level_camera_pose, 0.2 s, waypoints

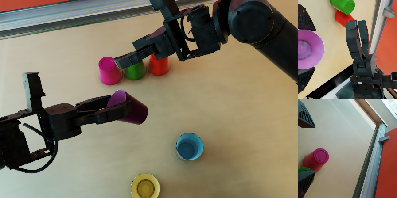R -67 596 361, -74 66 13, 49 39 78, 90. L -66 562 206, 79 43 43, 60 -68 -43, 77. Camera 771, 0 93 36, 100 0 0
R483649340426566513549539578090 L484641302579543543560432457077

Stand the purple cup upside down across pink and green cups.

R491645339420559513549551570090 L486639307581535547554424465065
